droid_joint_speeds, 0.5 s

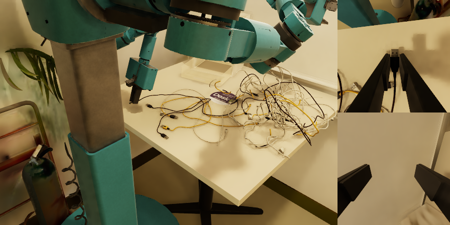R joints 164 -97 34 35 0 -52 -35, 877 -266 367, 90 -12 -43, -43 -1 -90, 71. L joints -102 -98 146 -104 -26 128 117, 267 172 49, -34 5 -94, 11 99 1, 14. Camera -332 -653 616, 59 61 -53, 72 -69 0

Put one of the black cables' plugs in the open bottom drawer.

[0.00, 0.00, 0.00, 0.00, 0.00, 0.00, 0.00, 0.00, -0.04, 0.01, 0.02, -0.06, -0.09, 0.05, -0.09, 1.00]
